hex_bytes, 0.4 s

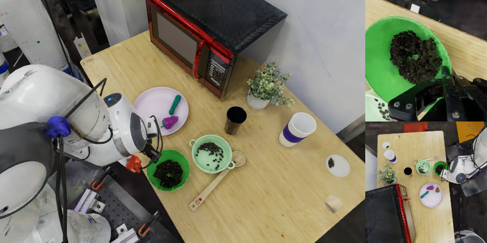R -109 886 294, 26 95 -18, -75 32 58, 3. Camera 940, 0 89 46, 100 0 0

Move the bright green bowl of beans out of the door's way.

80580580180580680FA20
